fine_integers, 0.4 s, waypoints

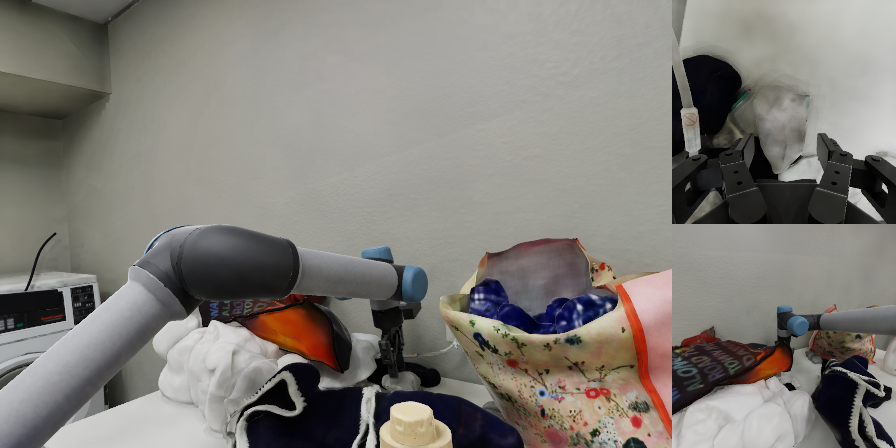R 850 124 71, 10 -7 -99, -93 -37 -6, 56. Camera 31 -507 444, 71 71 -1, 70 -71 -6
85017,12422,7120,25922,-17559,1907,5640

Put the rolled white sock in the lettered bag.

85507,12066,2627,25915,-17551,1930,6754
